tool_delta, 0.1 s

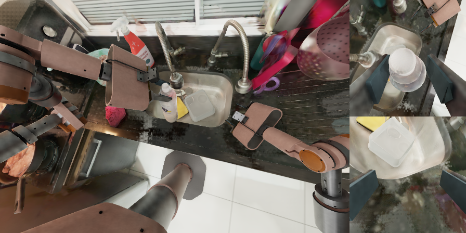R 147 546 145, -29 77 57, 54 -37 76, 78. L -96 329 168, 58 81 6, 15 -3 -99, 44. Camera 752, -20 95 25, 98 20 0

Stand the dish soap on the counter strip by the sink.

R500500500500500500501 L534557533483506521478
